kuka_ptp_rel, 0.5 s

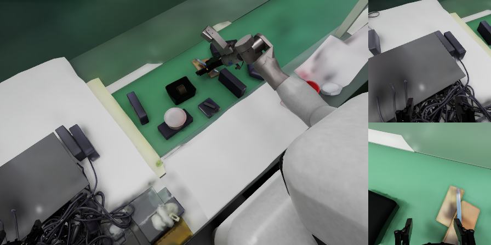R joints 26 32 -9 -74 11 53 30, 595 -329 55, 61 23 -76, 29 -96 -6, 70. L joints 31 44 -58 -120 -19 54 -64, 365 448 262, 75 -28 -60, -38 -93 -3, 70. Camera 112 167 841, 36 -29 -89, -63 -78 0

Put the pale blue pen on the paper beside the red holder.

R: PTP_REL {A1 8.01, A2 3.08, A3 -8.08, A4 9.68, A5 3.93, A6 0.40, A7 -3.16}
